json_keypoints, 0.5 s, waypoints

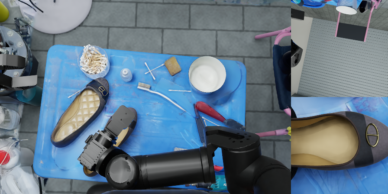R 209 116 23, 4 6 -100, -64 -77 -7, 59. L 390 234 289, 1 -100 -3, 17 -3 98, 94. Camera 171 -3 1089, 17 -1 -98, -7 -100 0
{"right": {"points": [203.8, 109.8, 143.1, 233.9, 146.6, 26.1, 183.6, 86.4, 20.7]}, "left": {"points": [388.7, 353.4, 292.8, 399.3, 231.7, 345.2, 379.8, 235.3, 232.5]}}

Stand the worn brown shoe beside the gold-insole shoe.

{"right": {"points": [203.9, 109.9, 143.1, 220.8, 130.8, 24.7, 196.8, 102.2, 22.1]}, "left": {"points": [388.4, 354.5, 292.4, 398.7, 232.4, 343.9, 379.0, 236.8, 231.3]}}
